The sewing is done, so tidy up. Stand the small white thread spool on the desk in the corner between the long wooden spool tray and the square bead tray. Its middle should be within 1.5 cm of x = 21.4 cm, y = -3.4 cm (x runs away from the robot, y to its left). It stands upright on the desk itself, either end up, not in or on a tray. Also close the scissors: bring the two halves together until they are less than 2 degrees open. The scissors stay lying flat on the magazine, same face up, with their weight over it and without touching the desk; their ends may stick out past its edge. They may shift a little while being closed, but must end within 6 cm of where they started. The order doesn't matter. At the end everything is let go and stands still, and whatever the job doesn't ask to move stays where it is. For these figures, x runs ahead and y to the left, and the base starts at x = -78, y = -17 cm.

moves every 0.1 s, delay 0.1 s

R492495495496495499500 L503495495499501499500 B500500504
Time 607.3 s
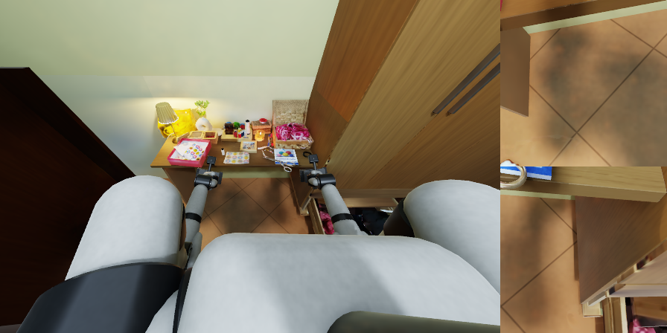C546 R589652385516565575598479498089e576602266 L444657383486568572597523497089e454602266

R484490490493490498500 L507492489498501498500
R474482484489484497500 L513484485497503496500
R471481478486481495500 L515486477495504495500
R467477477485479495500 L517483473494504495500
R468475479485478495500 L518481472494504495500
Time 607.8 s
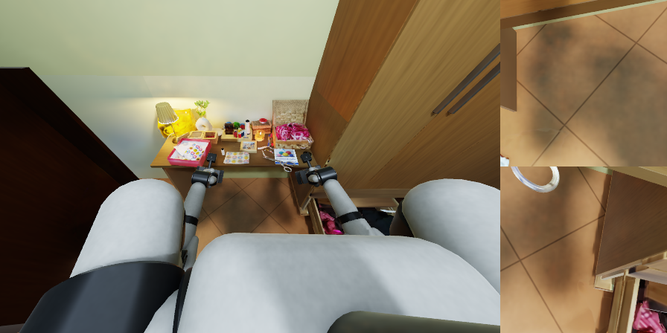C546 R574646375500579561593478529089e585596267 L450647376494572569598517491089e452603262

R469474479485478495500 L518479473494504495500
R470474479485479494500 L516479473494504495500
R469473480485479495500 L517479474494504495500
R469472480485478495500 L517479475494504495500
R471472482486479495500 L515482477495504495500
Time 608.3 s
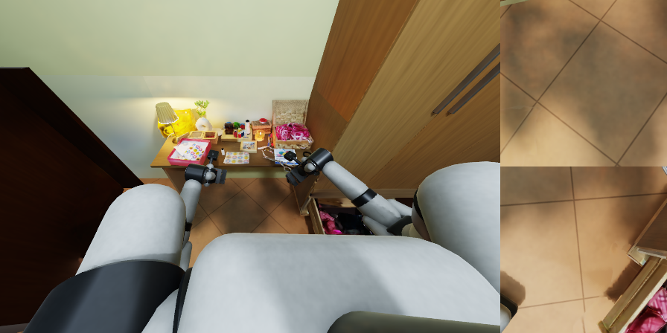C546 R554636363486594531571487569089e596579278 L459635364505579561598508482089e449603257

R473472483486480495500 L513484480496503496500
R479477486489484495500 L510489483496502497500
R482479490492487496500 L510490486497502497500
R488486494494492498500 L506493489498502497500
R490491495496495499500e495478511 L506496492499501498500
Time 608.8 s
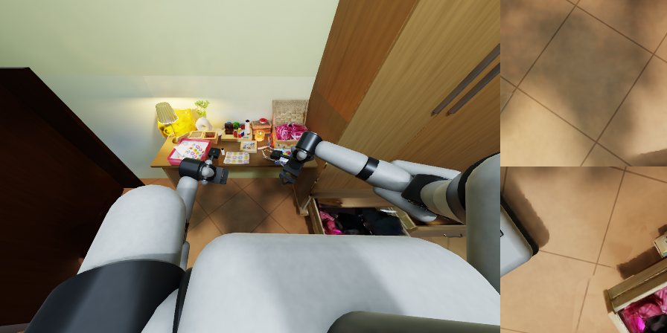C546 R543627355488599508550499587089e597560290 L464627357512581557597502478089e448603256

R494495499498497500500e497486507 L503501494
R498496502 L502503496e495498498
R498498502 L501503497e494498499
R498498502 L497502499
R499499502 L496502500
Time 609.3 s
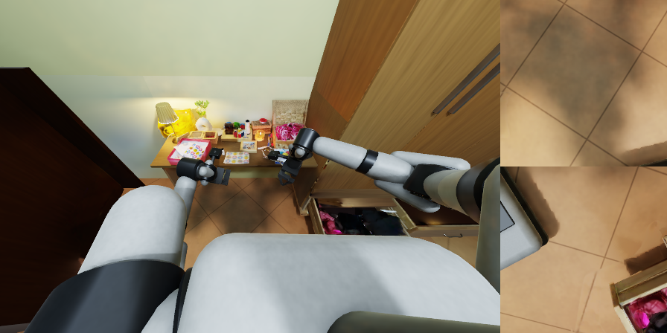C546 R542626353488599505548501588089e596556292 L465627355513582556597500477089e447603255

R499498502 L498502500
R499499501
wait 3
B505500500
B510500500
B515500500
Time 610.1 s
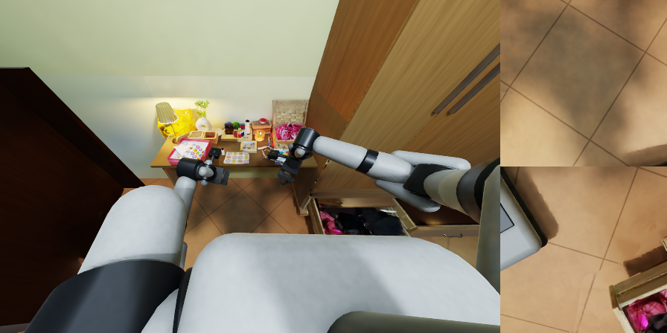C546 R542626354488599505548501588089e596555293 L465627356513582556597501477089e446603256

B518500500
B519500500
B519500500
B519500500
B519500500
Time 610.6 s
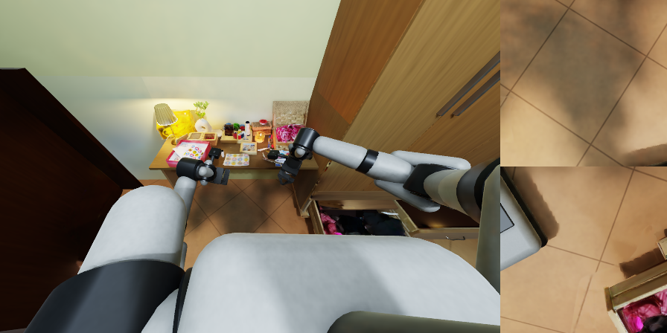C546 R542626354488599505548501588089e596555292 L465627356513582556597501477089e446603255

B519500500
B519500500
B520500500
B520500500
B520500500
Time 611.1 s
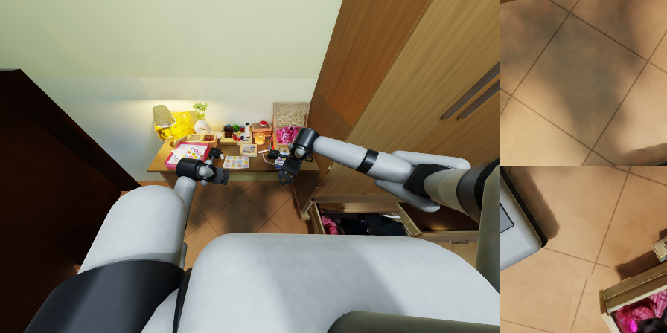C546 R542626354488599505548501588089e596555292 L465627356513582556597501477089e446603255

B519500500
B519500500
B519500500
B519500500
B519500500
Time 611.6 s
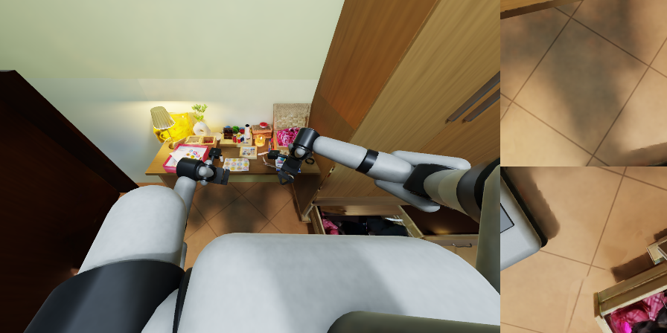C546 R542626354488599505548501588089e596555292 L465627356513582556597501477089e446603255

B519500500
B519500500
B519500500
B520500500
B520500500
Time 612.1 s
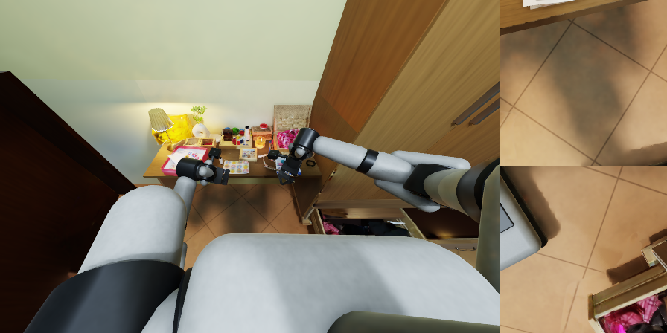C546 R542626354488599505548501588089e596555292 L465627356513582556597501477089e446603255

B520500500
B519500500
B519500500
B519500500
B519500500
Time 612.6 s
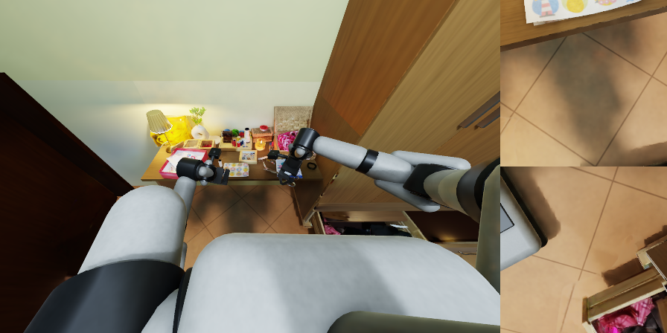C546 R542626354488599505548501588089e596555292 L465627356513582556597501477089e446603255

B519500500
B519500500
B519500500
B520500500
B520500500
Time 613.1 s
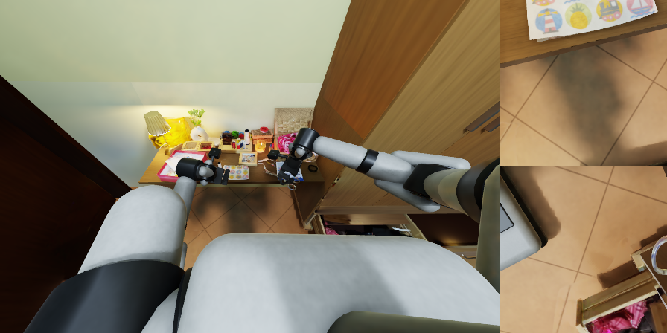C546 R542626354488599505548501588089e596555292 L465627356513582556597501477089e446603255

B520500500
B519500500
B519500500
B519500500
B519500500
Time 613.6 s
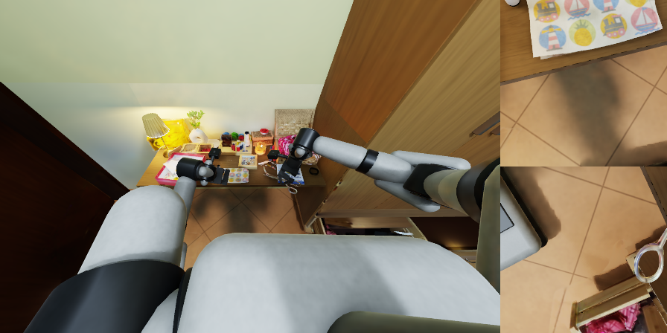C546 R542626354488599505548501588089e596555292 L465627356513582556597501477089e446603255

B519500500
B519500500
B519500500
B519500500
B520500500
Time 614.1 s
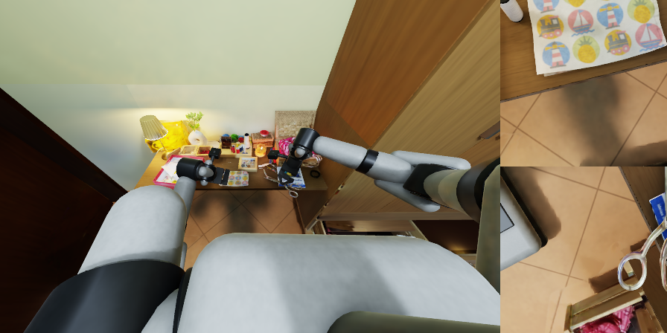C546 R542626354488599505548501588089e596555292 L465627356513582556597501477089e446603255

B520500500
B520500500
B519500500
B519500500
B519500500
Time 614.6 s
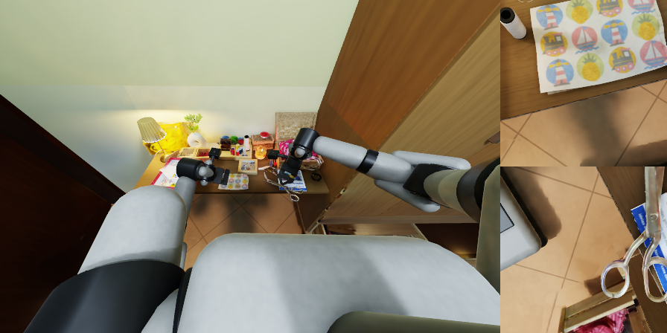C546 R542626354488599505548501588089e596555292 L465627356513582556597501477089e446603255

B519500500
B520500500
B520500500
B520500500
B519500500
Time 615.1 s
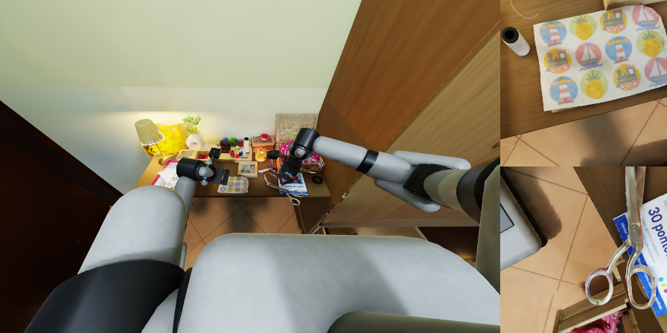C546 R542626354488599505548501588089e596555292 L465627356513582556597501477089e446603255

B519500500
B519500500
B519500500
B519500500
B519500500
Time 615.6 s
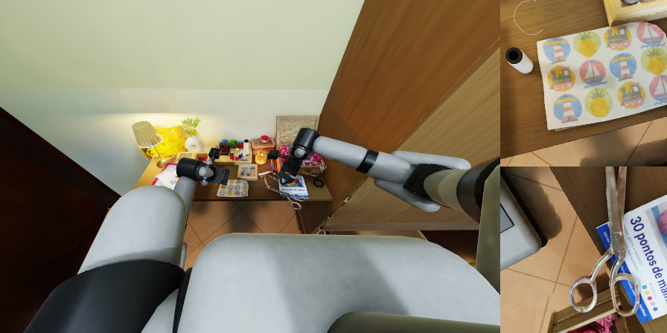C546 R542626354488599505548501588089e596555292 L465627356513582556597501477089e446603255

B519500500
B519500500
B520500500
B520500500
B520500500
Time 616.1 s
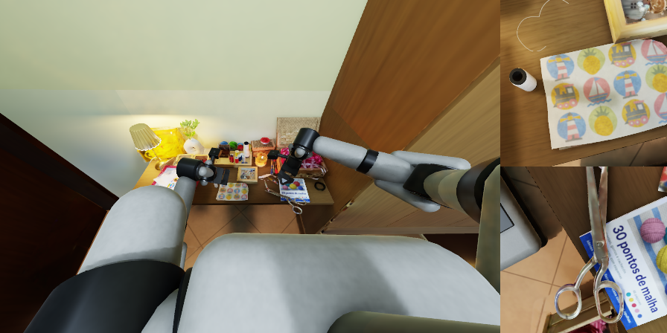C546 R542626354488599505548501588089e596555292 L465627356513582556597501477089e446603255

B519500500
B519500500
B519500500
B519500500
B519500500
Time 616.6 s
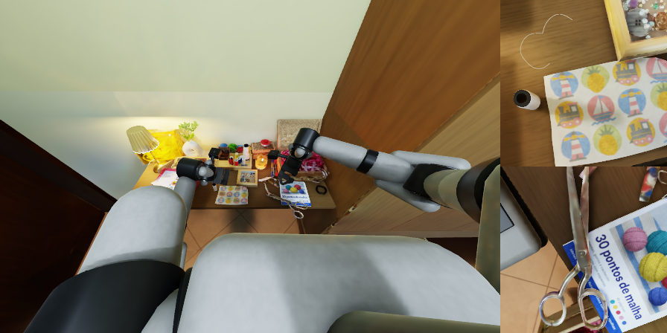C546 R542626354488599505548501588089e596555292 L465627356513582556597501477089e446603255

B519500500
B519500500
B519500500
B520500500
B520500500
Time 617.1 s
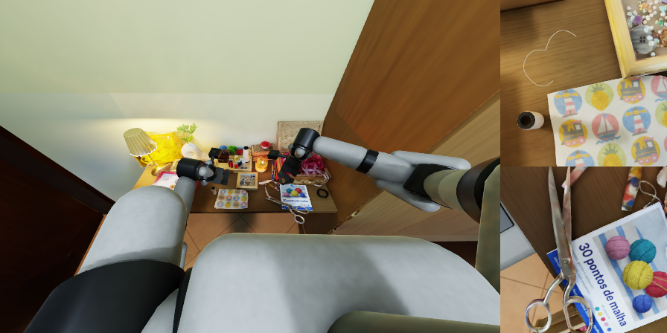C546 R542626354488599505548501588089e596555292 L465627356513582556597501477089e446603255

B520500500
B519500500
B514500500
B509500500
hold
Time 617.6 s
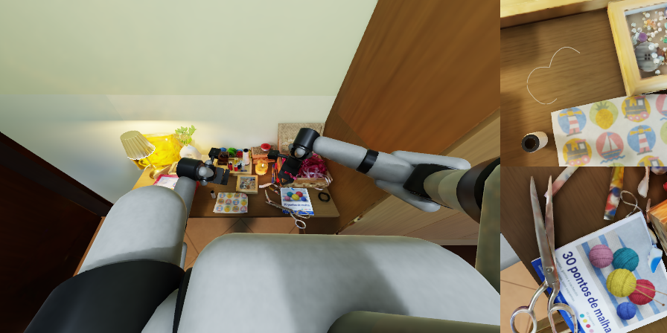C546 R542626354488599505548501588089e596555292 L465627356513582556597501477089e447603254

hold
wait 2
L493511496499496500493
L487522492498492500493
L480537486496488500482
L477542484497485500486
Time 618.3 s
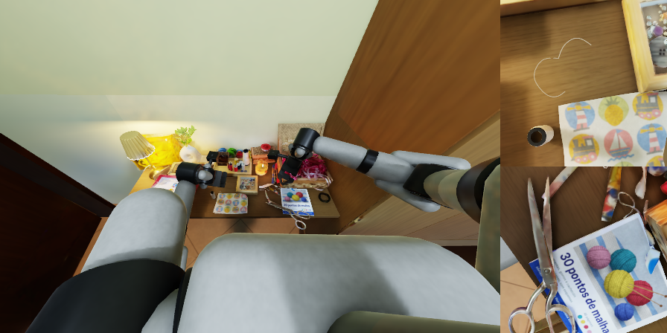C546 R542626354488599505548501588089e596555292 L460634353508583555599500486075e449605251

L478539485497485500485
L483534487497488500492
L487523492498492500492
L489516494499494501500
L494507498500496501500
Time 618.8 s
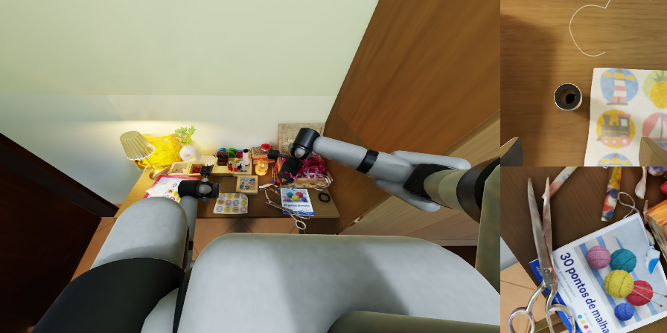C546 R542626354488599505548501588089e596555292 L452649348498585553600499504056e456608245

L497503499
L497500500
L497500500
L498500500
L498500500
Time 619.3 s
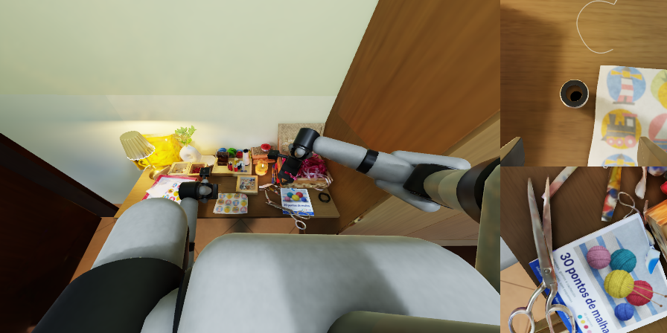C546 R542626354488599505548501588089e596555292 L452650348497585553600500506056e458608245

hold
hold
hold
L498514507
L497527513
L498533515499501500493
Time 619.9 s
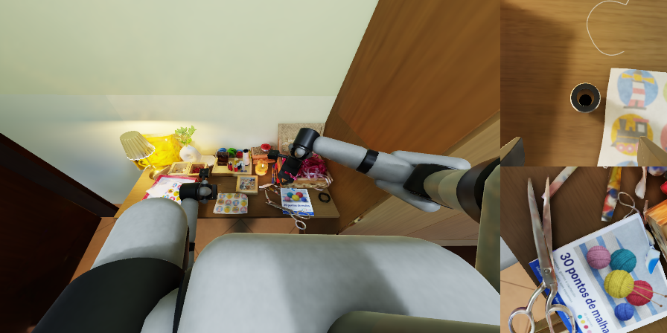C546 R542626354488599505548501588089e596555292 L449657348494586551600501509056e458608246

L502526520501502500493
L500518518501501500494e508500515
L502513513e510501512
L505504509
L503499506
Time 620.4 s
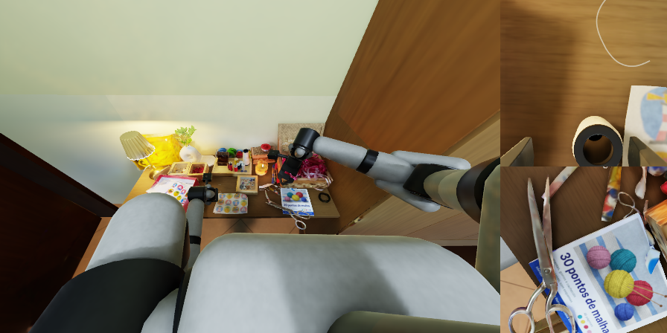C546 R542626354488599505548501588089e596555292 L449667354495586551600502508047e460608251

L502497504
L502497504
L502498503
L502498503
L501498503
L501499502
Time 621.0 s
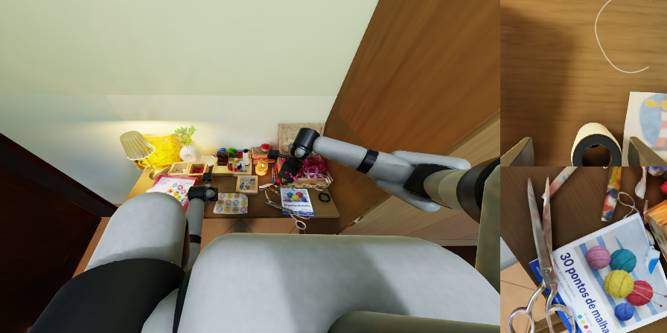C546 R542626354488599505548501588089e596555292 L449667355495586551600501507047e460608251

hold
hold
hold
L501500500500500500494
L501500500500500500494
L500500500500500500488
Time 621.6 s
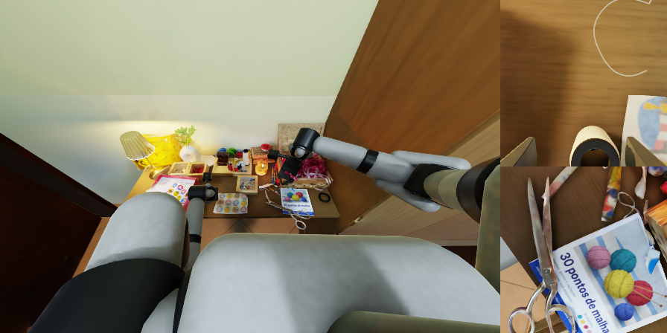C546 R542626354488599505548501588089e596555292 L449667355495586551600501507041e460608252

L500500500500500500488
L500500500500500500488
L500500500500500500488
L500500500500500500488
L500500500500500500489
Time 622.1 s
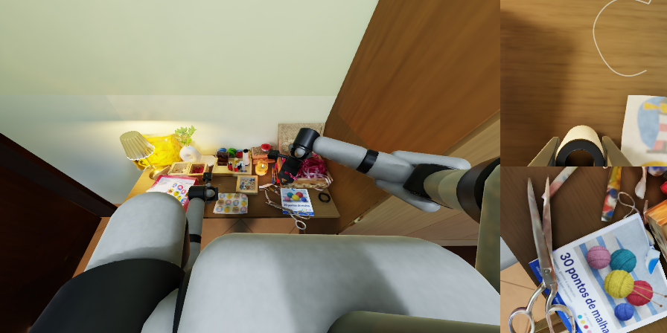C546 R542626354488599505548501588089e596555292 L449667355495586551600501507019e460608252

L500500500500500500489
L500500500500500500494
L500500500500500500494
L502485501500500500494
L503469503500500500504
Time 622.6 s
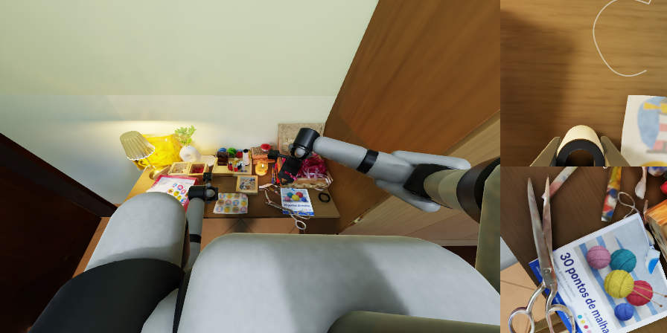C546 R542626354488599505548501588089e596555292 L449666355496586551600501507019e460608253

L514466517502503500500
L525474528501505500500
L538488538500509499500
L542497545500511499500
L536499543501510500500
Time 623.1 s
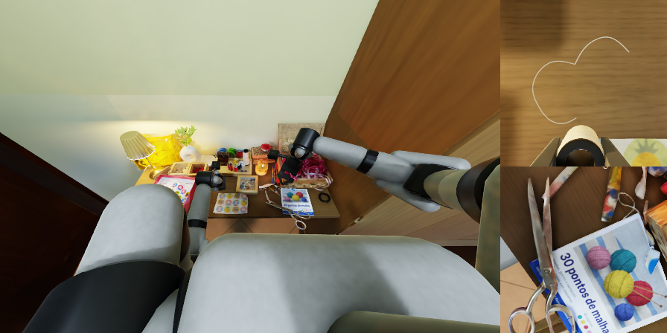C546 R542626354488599505548501588089e596555292 L464657368502586551600500495019e461605263

L533496540502509500500e511486537
L523496530501506500500e510489527
L518498520501504500500
L509498510
L502499503
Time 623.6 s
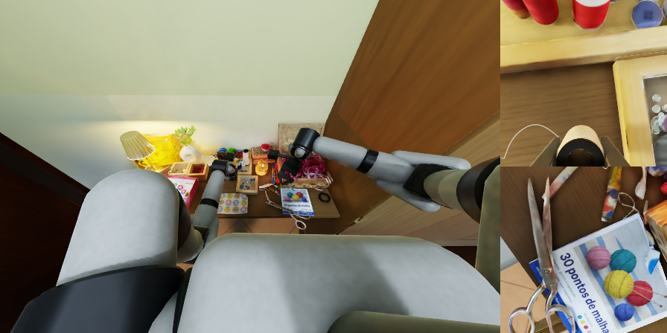C546 R542626354488599505548501588089e596555292 L475657381507585552599501485019e464600277

hold
hold
L502508510
L504517520499500500500
L506516520
L505509519
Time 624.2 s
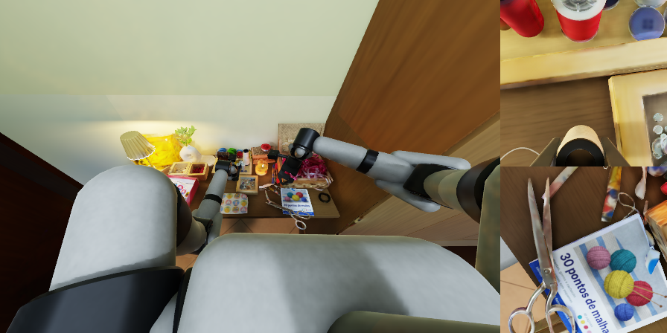C546 R542626354488599505548501588089e596555292 L477664385508586550599501484019e467597282

L501508514
L501511507
L500506503
hold
hold
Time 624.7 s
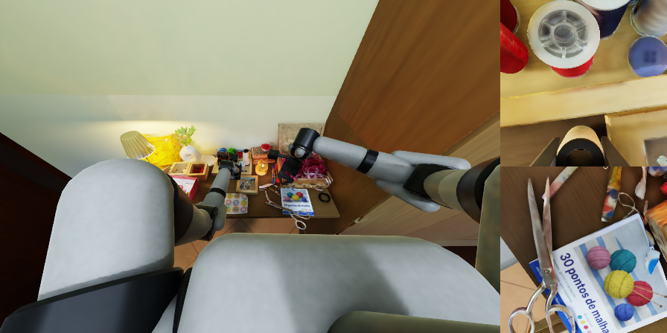C546 R542626354488599505548501588089e596555292 L478667390508585552599501484019e469593288

L498500500
L498501500
hold
L499500499499499500514
L499500499500499500513
L500500500500500500509
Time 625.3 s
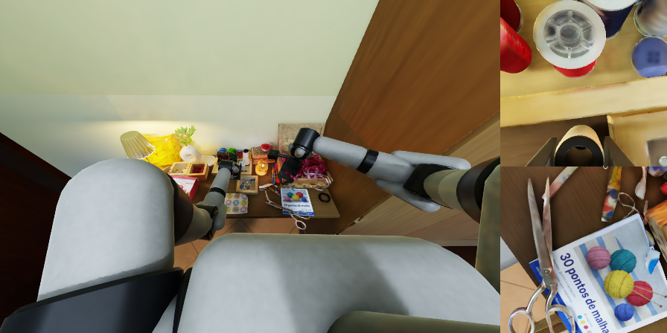C546 R542626354488599505548501588089e596556292 L478667390508586551599500485031e469593287

hold
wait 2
R496513495499500498491 L499488493
R493526490499500496491 L498476486
R487541483497499495480 L498465482501500499514
R485554476495498494485 L496468474498499500514
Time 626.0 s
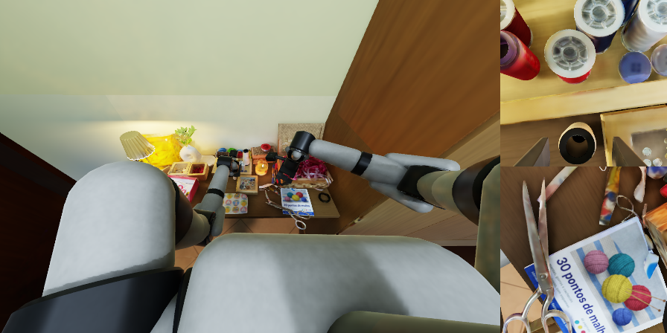C546 R539634352492600505547499588073e593559293 L478655388508584553599500485037e467596284

R485550478496499494482 L498477477498500500513
R485541482497499496490 L501482485499501500507
R489528487498499497490e484511503 L501493490
R493520491498499497500e488505503 L502500495
R494510495 L503503497
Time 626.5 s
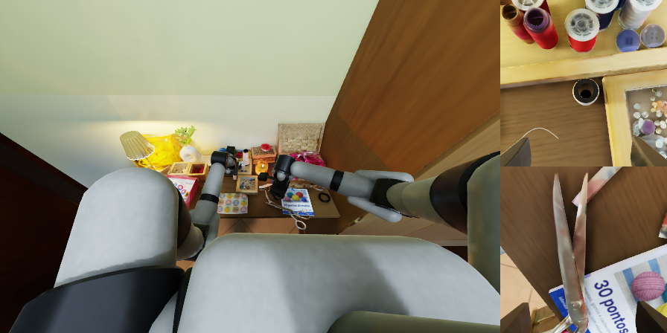C546 R536653343502600499545500589050e585569293 L476646382507585552599501485050e464599278

R494502500 L503503497
R497500500 L504502497
L503502497
L502503497
hold
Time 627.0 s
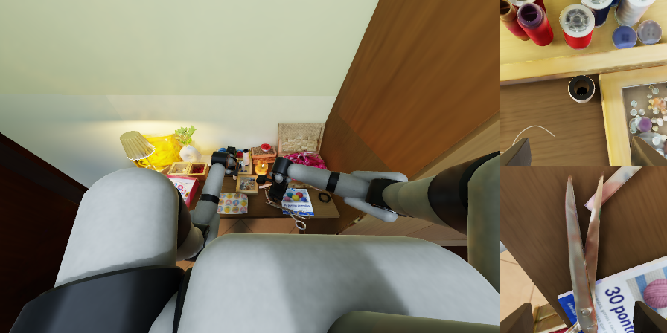C546 R534654343501600499545500589050e583570294 L476647381508585552599500485050e464599278

hold
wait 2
R497513502500500501500
R494526504
R492534502500501501493
R490536499500501501493
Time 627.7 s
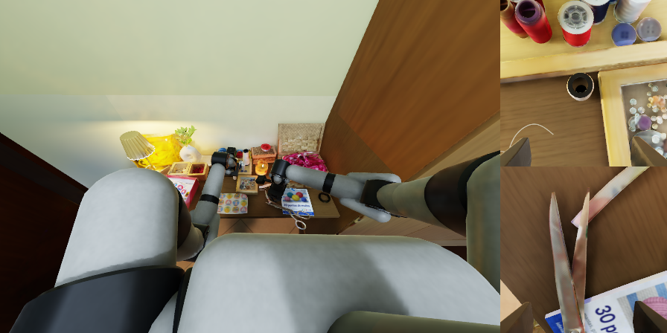C546 R533662346501600500545500589047e580572294 L477647381508585552599500485050e464599277

R493529498
R497522499
R499515500
R500513500
R499507500
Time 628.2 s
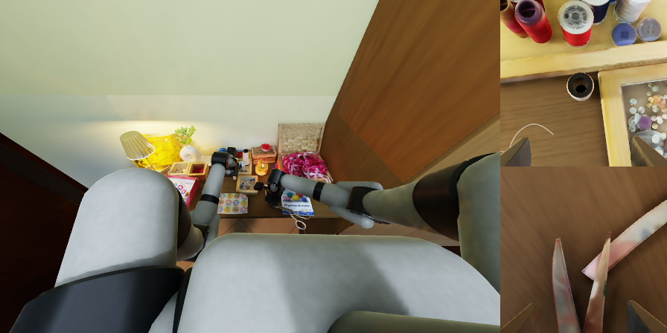C546 R532672345500600499545501589043e575577293 L477647381508585552599500485050e464599277

R499503500
R499500501500500500492
R500500500500500500492
R501500500500500500485
R501500500501500500485
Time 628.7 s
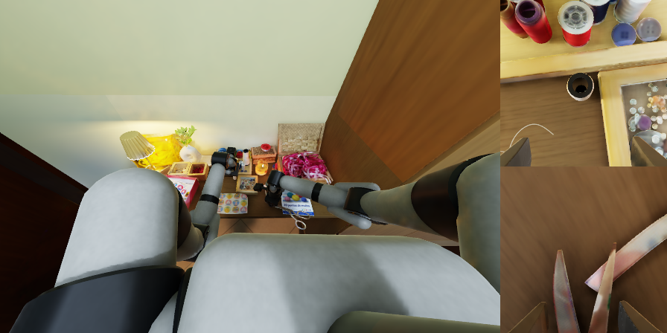C546 R531673345500600499545501589030e574578293 L477647381508585552599500485050e464599277

R501500500500500500485
R499500500500500500486
R500500500500500500489
R502501500500500500492
R501500500500500500495
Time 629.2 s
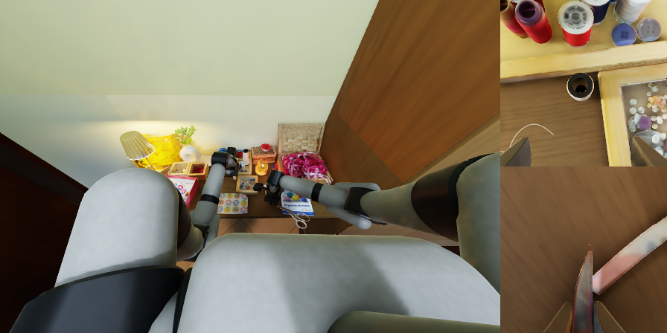C546 R531673345500600500545500589010e574578293 L477647381508585552599500485050e464599277

R499500500500500500495
R500500503
R501500506
R504501509
R504500510
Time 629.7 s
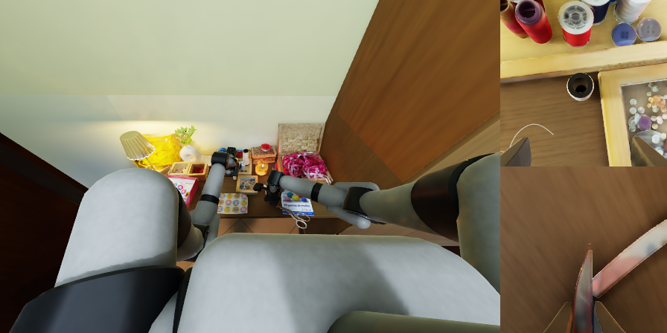C546 R531674346499600498546502589010e573578293 L477647381508585552599500485050e464599277

R503499508
R502499505
R501499502
R501499502
R501499502
R501499502
R501499502
R501499502
hold
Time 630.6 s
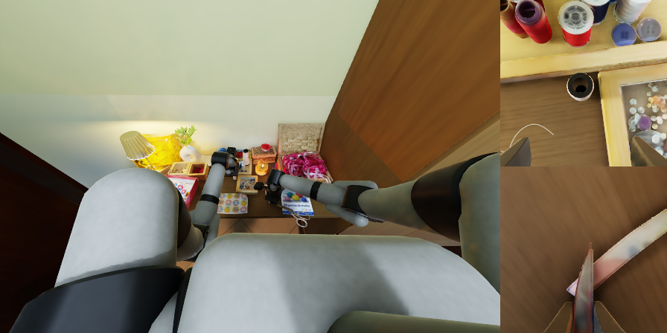C546 R532674347500600499546501589010e572577294 L477647381508585552599500485050e464599277

hold
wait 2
R499500500500500500520
R499500500500500500520
R499500500500500500514
hold
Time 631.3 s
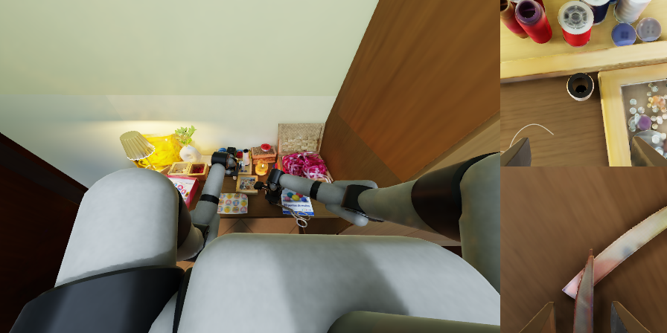C546 R532674348500600499545501589028e573577294 L477647381508585552599500485050e464599277

hold
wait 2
R500485499500500500506
R501470499500500500506
R502455500500500500514
R511453498500500499511
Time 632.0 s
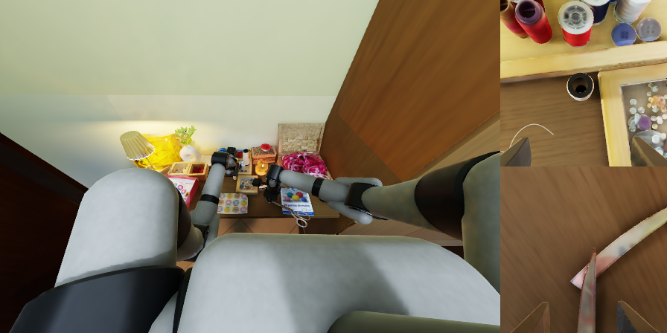C546 R529662349498600501545500589038e576574295 L477647381508585552599500485050e464599277

R512463496499500499511
R510474496499501499506
R507489495
R504497496
R503501497
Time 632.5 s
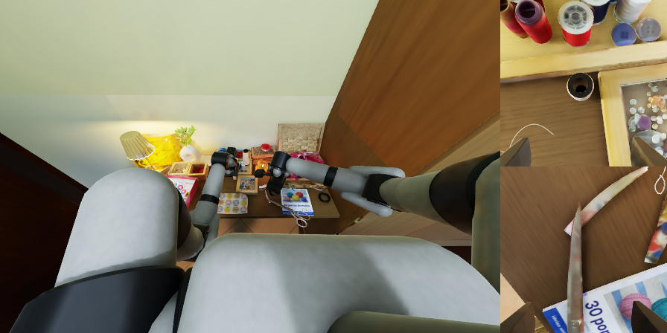C546 R531650349498600502545499590048e582568296 L477647381508585552599500485050e464599277

R504502496
R503502496
R503502496
R503501497
R502501498
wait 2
